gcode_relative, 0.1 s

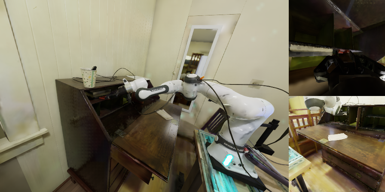R 854 58 141, 71 51 -49, -58 82 1, 50. Camera 354 587 435, 31 -89 -32, -91 -38 17

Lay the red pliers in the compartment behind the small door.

G91 G1 X0.1 Y0.1 Z0.3 A0.2 B-0.1 C-0.2 S9.4
